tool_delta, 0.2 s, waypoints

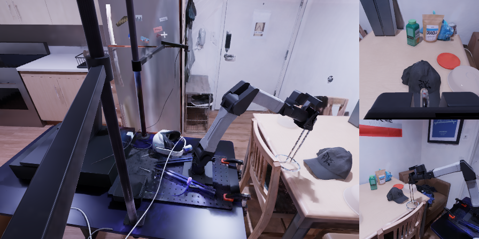R 652 553 769, 91 41 7, 9 -2 -100, 7. Camera 831, 0 54 84, 100 0 0

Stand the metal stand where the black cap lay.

R541521480531514490493
